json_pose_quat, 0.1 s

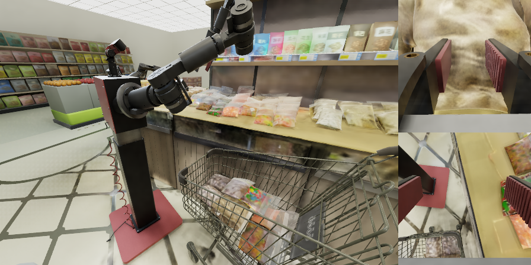R 383 -199 331, -6 48 -87, 99 12 0, 83. L 867 648 53, 68 22 -70, 30 -95 0, 31. Camera -266 -973 360, 58 71 -40, 78 -63 0
{"right": {"position": [0.383, -0.199, 0.331], "rotation": [0.188, -0.643, -0.723, -0.168], "gripper": 0.083}, "left": {"position": [0.867, 0.648, 0.053], "rotation": [0.060, -0.911, -0.140, -0.382], "gripper": 0.031}}

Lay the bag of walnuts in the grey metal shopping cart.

{"right": {"rotation": [0.188, -0.644, -0.722, -0.169], "gripper": 0.086}, "left": {"position": [0.857, 0.642, 0.069], "rotation": [0.059, -0.912, -0.142, -0.381], "gripper": 0.000}}
